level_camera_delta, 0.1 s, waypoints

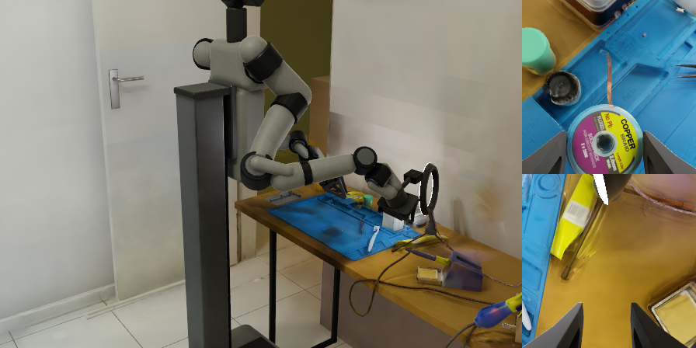R 416 692 1522, 44 80 40, 67 0 -74, 30. L 291 768 1904, 65 75 -15, -20 -2 -98, 48. Base. Camera 837, 0 34 94, 100 0 0

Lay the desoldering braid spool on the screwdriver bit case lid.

R501500500499500499501 L541492489500498501493 B500500499
